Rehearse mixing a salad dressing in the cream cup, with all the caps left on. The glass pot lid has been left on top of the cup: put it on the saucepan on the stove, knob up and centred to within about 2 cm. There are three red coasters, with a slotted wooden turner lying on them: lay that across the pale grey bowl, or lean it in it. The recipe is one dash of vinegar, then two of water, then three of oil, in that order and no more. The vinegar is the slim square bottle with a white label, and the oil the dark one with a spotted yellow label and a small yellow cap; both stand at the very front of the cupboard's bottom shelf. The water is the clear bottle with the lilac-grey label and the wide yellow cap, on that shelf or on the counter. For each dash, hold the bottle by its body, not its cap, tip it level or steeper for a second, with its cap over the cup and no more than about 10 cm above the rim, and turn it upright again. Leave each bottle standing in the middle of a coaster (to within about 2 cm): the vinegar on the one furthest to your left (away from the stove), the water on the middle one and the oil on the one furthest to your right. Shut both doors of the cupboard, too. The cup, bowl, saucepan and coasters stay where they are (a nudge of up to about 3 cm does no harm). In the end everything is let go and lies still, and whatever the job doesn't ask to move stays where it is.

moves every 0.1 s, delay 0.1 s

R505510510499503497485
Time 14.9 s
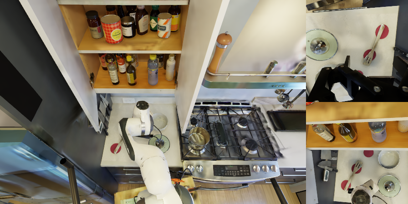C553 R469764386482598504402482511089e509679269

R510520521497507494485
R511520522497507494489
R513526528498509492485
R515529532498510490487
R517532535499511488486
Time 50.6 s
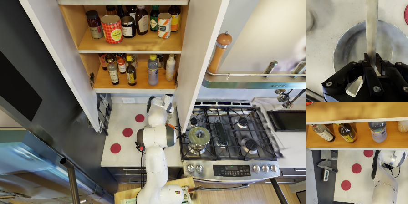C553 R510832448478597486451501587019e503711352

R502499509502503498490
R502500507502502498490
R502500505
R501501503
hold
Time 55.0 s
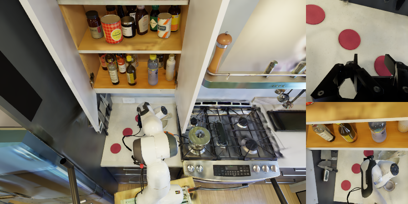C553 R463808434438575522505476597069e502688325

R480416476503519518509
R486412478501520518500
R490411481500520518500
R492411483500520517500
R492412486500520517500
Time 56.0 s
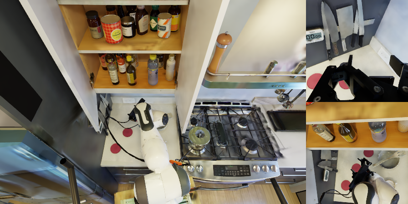C553 R457749427434549557558486580078e508678284

R482416500504522515500
R480416504504522515500
R476415509505522515500
R474415514506522515500
R471418520507522514500
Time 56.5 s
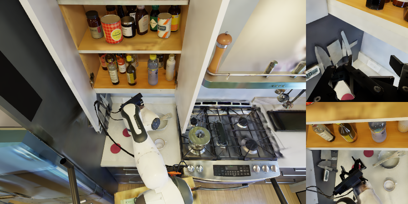C553 R452721428447536577580491559078e508678274

R469420525507521513500e479497525
R468429532506520512500e476497540
R468438540505518511500
R475458541503513509500
R483475539501508507500
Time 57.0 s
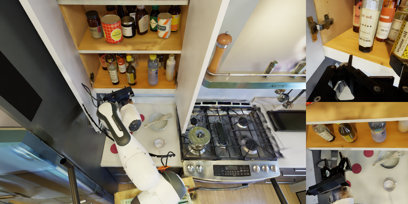C553 R442695432464523591592495538078e503678278

R490486535500505505500
R492489528499503504500e495501541
R491489523500502503500e496501535
R489488520
R488489518
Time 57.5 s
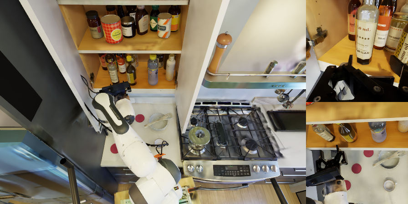C553 R441693439468522592594498533078e501678289

R490492515
R491493513
R493494510
R493495509
R493495508
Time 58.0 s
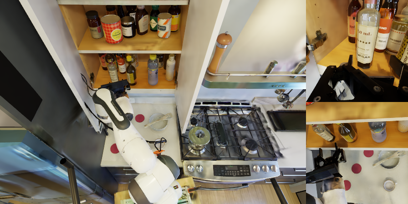C553 R440692441469521593595498532078e500678292

R494496508
R495496507
R497497505
R498498503
hold
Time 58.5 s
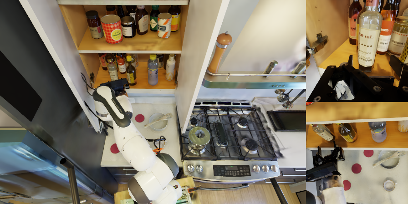C553 R438691443468521592594500533078e499678294

hold
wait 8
R498501510
R495501521
R491500532
R489500538
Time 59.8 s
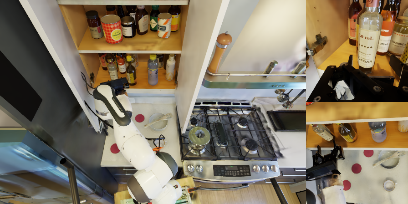C553 R437691445468521592595500533078e498679297

R488499539
R490498531
R491497528
R493496524
R496496523
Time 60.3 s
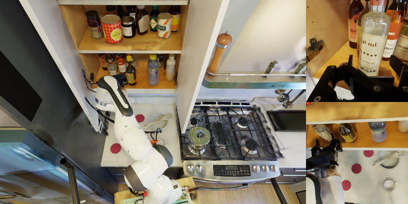C553 R434692453467522592594500534078e494681306

R497497521
R498498519
R498499517
R498499516
R498500516
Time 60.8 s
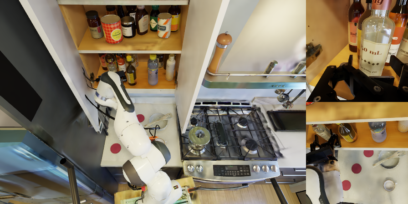C553 R432691458467521592594499534078e492683311

R499500514
R500500512
R501500509
R501500507
R501500506
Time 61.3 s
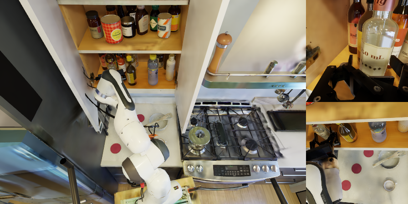C553 R432691460467521592594499534078e491684314

R501500505
R501501505
R501501504
R501501502
hold
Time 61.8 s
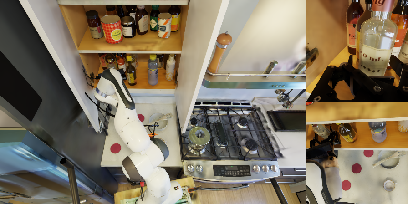C553 R432691462468521592594500533078e491684315

hold
hold
hold
R500499499500500500460
R500499499500500500460
R500499499500500500460
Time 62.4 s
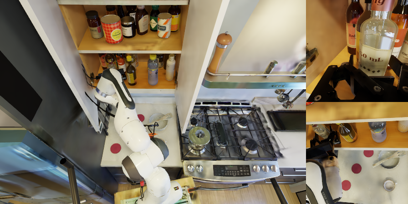C553 R432691461468521592595500533065e491685315

R500500500500500500460
R501500500500500500460
R500500500500500500460
R500500500500500500460
R500500500500500500460
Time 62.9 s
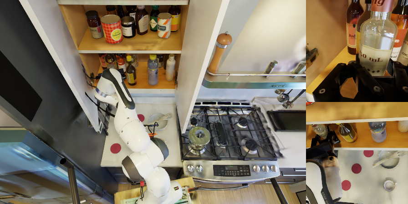C553 R432691461468521592595500533053e491685315

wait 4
R502490495
R503481490
R508479477
R511477466
R509479469
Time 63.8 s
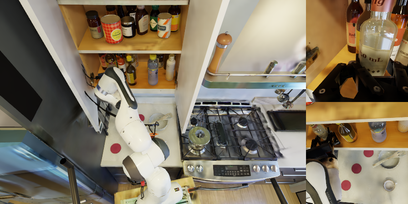C553 R433689458469523592595500532053e492684313

R511484460
R513491453
R516495446
R515495455502498502490
R516500455503497503490
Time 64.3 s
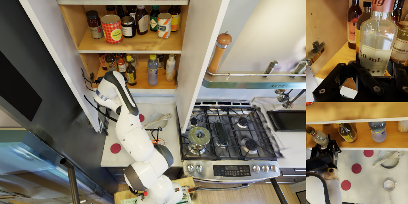C553 R437687446470524592595498531053e496680302

R516506455503496503490
R519512453503495504490
R519520454503494504490
R519525456503493505490
R520530459503493505490
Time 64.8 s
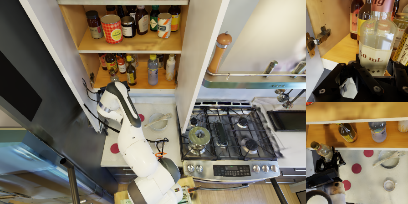C553 R441694433466525591593497536053e501678287

R517521468503494505490
R516523473503494505490
R515525476503494505490
R515531477503493506490
R514524480503494505490
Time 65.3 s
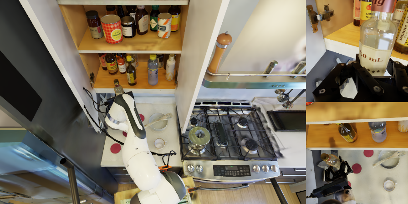C553 R445709426461525588591498541053e504678275

R514525481504493505490
R514525481504493504490
R515529481504492504490
R513522483504493504490
R513523483504493504490
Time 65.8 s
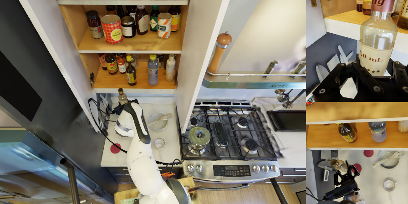C553 R449724423454526585588498548053e505679270

R513524482504493504490
R514528481504492504490
R512521483504493504490
R513522482504493504490
R513523482504493504490
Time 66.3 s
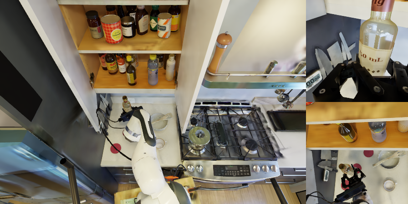C553 R453738420449526582585499553053e507679269

R513527480504492504490
R512521482504493504490
R512522481504492504490
R512524481504492504490
R512528480503491504490
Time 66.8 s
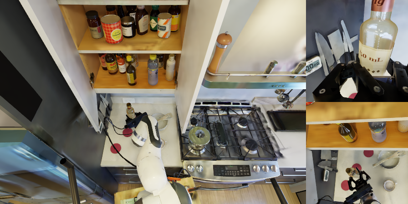C553 R458752416443525579581499559053e508679269

R510523483503492504490
R510526483502492504490
R509528483502492504490
R510533481502492504490
R508526484502493504490
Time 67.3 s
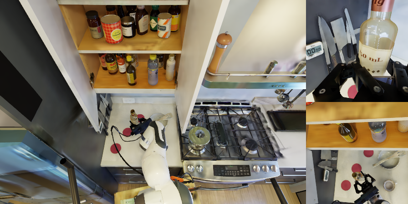C553 R463765411438524574576498565053e508679272

R509528483502493504490
R509528482502492504490
R511532480501492504490
R509526482501493505490
R509527480501493505490
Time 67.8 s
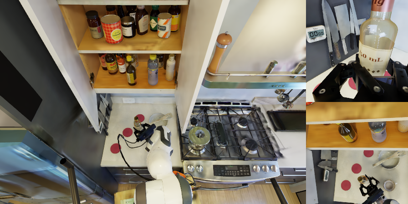C553 R468779406433524570572498569053e509678280

R508527478501493505490
R509531475501493505490
R507524478501494505490
R508525476501494505490
R508525474501494505490
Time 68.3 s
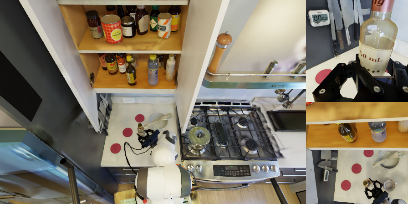C553 R473793401429524566568498573053e509678292

R510528471501494505490
R508522475501495505490
R508522472501496505490
R508522470501496505490
R507521468501496506490
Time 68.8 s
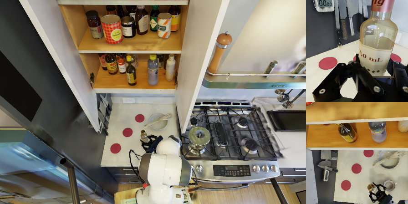C553 R479805393427525563565497576053e512680304

R507518470501496506490
R505513473501497506490
R503508476501497506490
R501503479501497506490
R500500481501498506490
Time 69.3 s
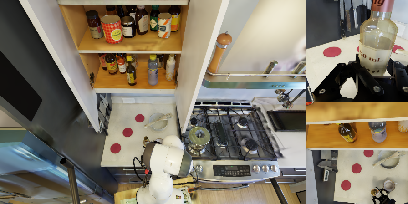C553 R483814386425525561563498578053e514683314

R499497484501498506490
R498495486501498506490
R498494486501498506490
R498494487502498506490
R498494487502498506490
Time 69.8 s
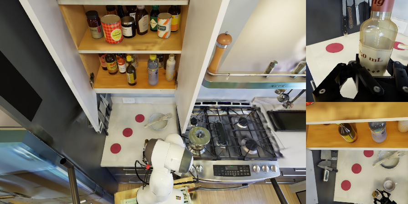C553 R484818382424525561562498578053e516685319

R498492489501499506490
R497491491494501511490
R496488493487503517490
R495486494476506527490
R495485494468509534490
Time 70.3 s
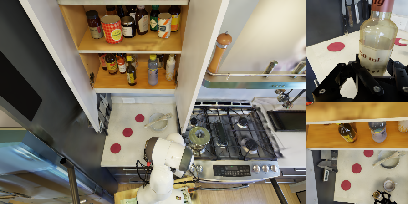C553 R485820381425525561565511576053e517686321

R495485494461511540490
R495485494457512543490
R494484495455512545490
R494484495454512545490
R493484495454512546490
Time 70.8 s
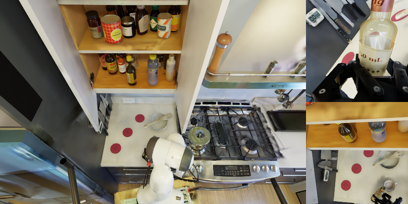C553 R486820381425525561557571541053e517686321

R493484495454513546490
R493484495456512543490
R492485495459511541490
R492485495466508535490
R492484495473506530490
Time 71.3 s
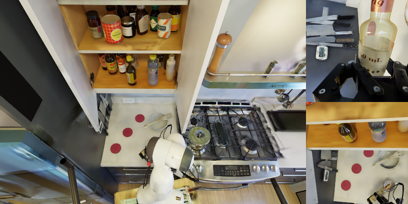C553 R486820381425525561520597485053e517686321

R492484496483503521490
R492485496490501515490
R492485495495500510490
R492485495498499509490
R492485495499499508490
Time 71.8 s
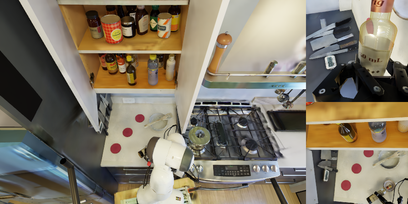C553 R486820381425525561508595471053e518686321

R492485495499499507490
R494488495499499506490
R495491496500499504490
R497492497
R499495498
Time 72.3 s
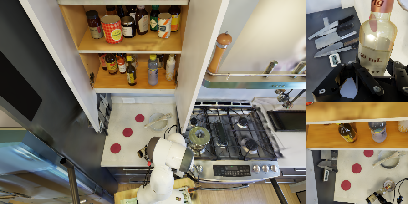C553 R484817380422521559502595470053e518685320

R500496498
R500497499
R501497500
R501498500
hold
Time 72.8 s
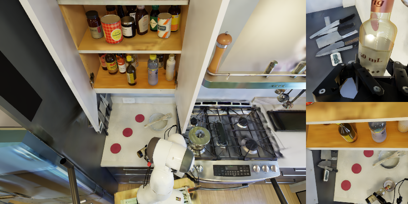C553 R484816380422520560501595470053e518685320

hold
R501502500
R501502500
R501502500
R501502500
R500502500
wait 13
R501501500506498494490
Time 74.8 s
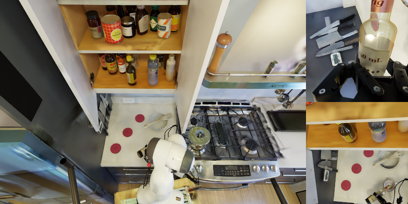C553 R484816379422520560502595470053e518685319

R501501501513496488490
R501500501525493479490
R501499501534491472490
R501499501541489466490
R501499501545488463490
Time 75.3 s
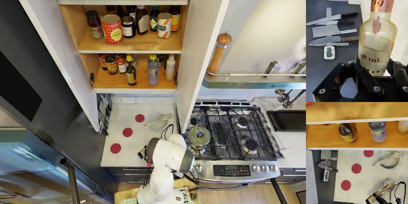C553 R484816379422521559526597500053e518685319

R501498501547488462490
R501498501548488461490
R502498501548488461490
R502498501548488461490
R502499501546489463490
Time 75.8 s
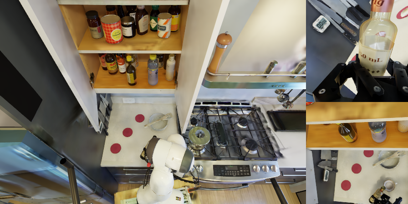C553 R484816379422521559558558557053e517685319

R501499500543490465490
R501499500536492471490
R501499500529494477490
R491499502519495485490
R480498503511495492490
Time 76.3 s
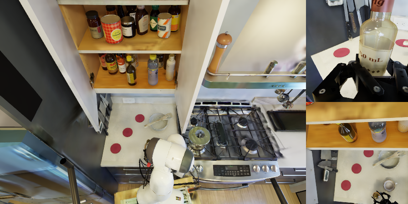C553 R483816379422521558561506579053e517685319

R466497505506494496490
R456496507504492498490
R463496507503494498490
R462494508502494498490
R462492509502495498490
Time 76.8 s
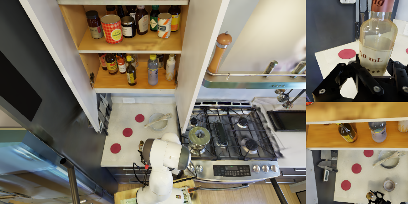C553 R470816379417521551553502585053e512685320

R459490510502495499490
R455489510501494499490
R453490511501494499490
R452490512500495500490
R466492511500497500490
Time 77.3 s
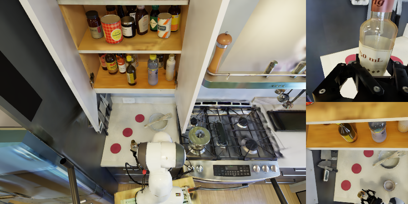C553 R454813380413521544545499589053e507684319

R465495513499496500490
R464499515499496500490
R458501518499495501490
R452505520499494501490
R449511520499493501490
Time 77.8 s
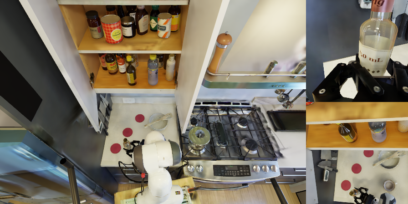C553 R440812383410520537538499593053e502685320

R449515522498493500490
R449519522498493500490
R450521523498494501490
R457520521498495501490
R461522520498496501490
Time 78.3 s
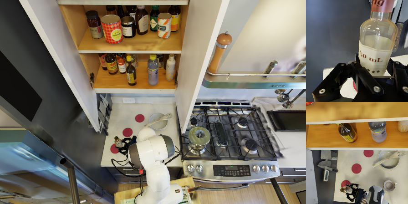C553 R423815387406521527527498596053e496689327

R467522518498497501490
R471521517498497501490
R478517513
R484518510
R489518507
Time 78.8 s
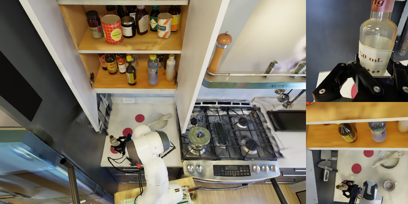C553 R415820391405521523523498597053e492694334

R492518505
R492518504
R492516504
R493515504
R493515504
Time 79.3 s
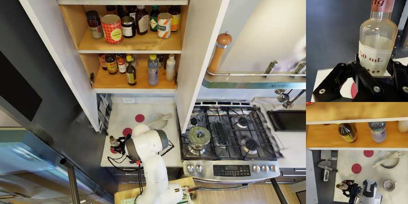C553 R414824391405522522523500597053e491698337

R493514503
R493511503
R494508503
R494506503
R494504502
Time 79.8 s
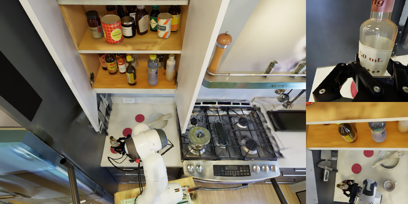C553 R414827392405522522523501597053e491699339

R494503502
R496502501
R498501501
hold
hold
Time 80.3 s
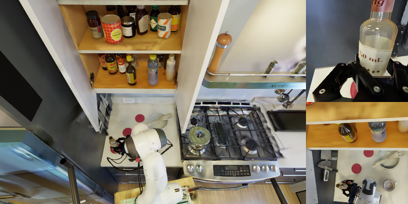C553 R412828392405521523523500597053e490701340

hold
hold
hold
hold
hold
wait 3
